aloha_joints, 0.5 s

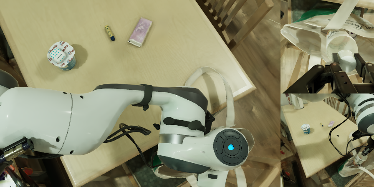R joints -22 55 -12 -65 14 121 47, 686 -369 139, 6 2 -100, 99 15 6, 31. Camera 486 -347 1032, 14 25 -96, 88 -47 0
[-0.377, 0.959, -0.205, -1.131, 0.252, 2.108, 0.823, 0.36]

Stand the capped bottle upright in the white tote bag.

[-0.378, 1.129, -0.202, -1.061, 0.268, 2.179, 0.836, 0.00]
